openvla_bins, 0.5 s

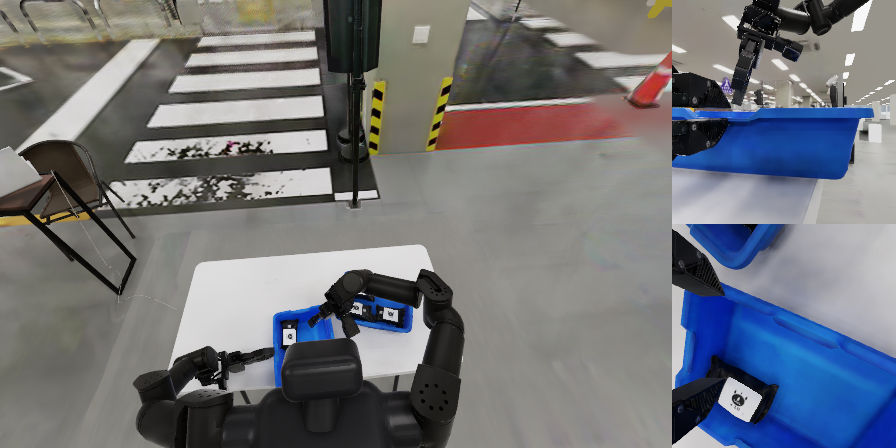R -65 386 1206, -36 57 74, -77 26 -58, 84. L -249 495 1161, 96 -21 15, 3 66 75, 10. Camera 1268, -2 -66 -75

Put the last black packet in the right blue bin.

90 145 116 116 158 167 206 128 128 128 128 128 128 0
